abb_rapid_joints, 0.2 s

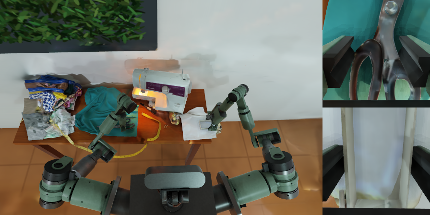R joints 134 -69 -94 -94 51 126 -54, 423 -299 70, -1 17 -98, 100 3 0, 60. L joints 43 99 -69 -81 -18 130 -152, 450 278 22, -7 16 -99, 96 28 -2, 46. Camera -100 42 1231, 49 -3 -87, -4 -100 1
T_ROB_R: MoveAbsJ [134.3,-68.5,-94.3,-94.1,51.2,125.8,-53.7], vmax, fine, tool0;
T_ROB_R: g_MoveTo 59.9;
T_ROB_L: MoveAbsJ [42.5,98.6,-69.1,-81.5,-17.5,129.9,-151.6], vmax, fine, tool0;
T_ROB_L: g_MoveTo 46.1;

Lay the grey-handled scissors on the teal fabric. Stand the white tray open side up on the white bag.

T_ROB_R: MoveAbsJ [134.2,-68.5,-94.4,-94.3,51.2,125.6,-53.8], vmax, fine, tool0;
T_ROB_R: g_MoveTo 47.8;
T_ROB_L: g_MoveTo 34.8;
